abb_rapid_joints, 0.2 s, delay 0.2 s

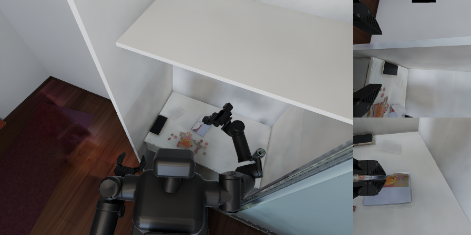R joints -29 -36 17 -87 -129 37 -65, 560 -207 100, 40 36 -84, -47 -71 -53, 8. L joints 71 7 10 -143 11 -9 -8, 270 237 169, 96 -14 -24, -14 -99 1, 108. Camera -159 -11 1302, 52 1 -85, 5 -100 2
T_ROB_R: MoveAbsJ [-29.3,-35.7,17.5,-86.9,-129.0,36.5,-65.2], vmax, fine, tool0;
T_ROB_R: g_MoveTo 8.5;
T_ROB_L: MoveAbsJ [70.9,7.4,10.4,-143.3,10.8,-9.1,-7.5], vmax, fine, tool0;
T_ROB_L: g_MoveTo 107.8;

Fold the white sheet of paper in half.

T_ROB_R: MoveAbsJ [-27.1,-37.3,16.6,-87.4,-128.7,37.4,-63.2], vmax, fine, tool0;
T_ROB_R: g_MoveTo 0.0;
